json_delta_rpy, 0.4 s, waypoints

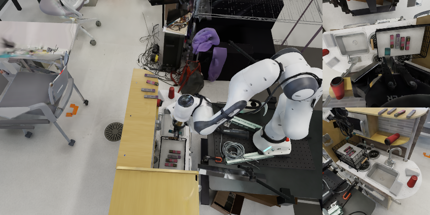R 552 64 322, 6 -1 -100, 6 100 0, 15. Camera 572 594 1469, 6 -51 -86, -99 -12 0

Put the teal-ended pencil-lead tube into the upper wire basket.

{"arm": {"position": {"x": -3.6, "y": 22.4, "z": -127.9}, "rotation": {"roll": 0.3, "pitch": -1.3, "yaw": 5.4}, "grip": 0.00}}
